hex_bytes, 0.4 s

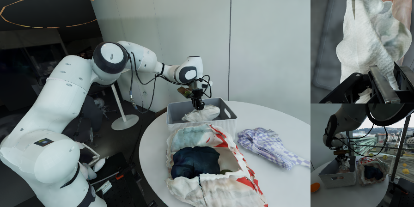R 198 427 733, 0 100 -2, -17 2 99, 27. Camera 564, -8 39 92, 98 20 0

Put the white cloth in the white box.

7FA7FF970800800800FFF
